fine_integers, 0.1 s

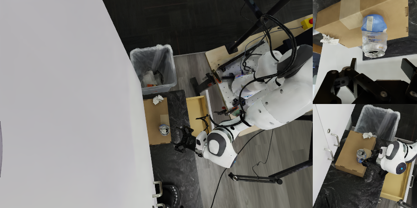R 587 116 438, 57 -51 -64, 67 74 0, 88. Camera 647 -19 1367, -3 -8 -100, -94 35 0
58692,11596,43752,8257,21439,-3829,8763

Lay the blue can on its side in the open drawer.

59254,11073,42997,8250,21467,-3803,8759
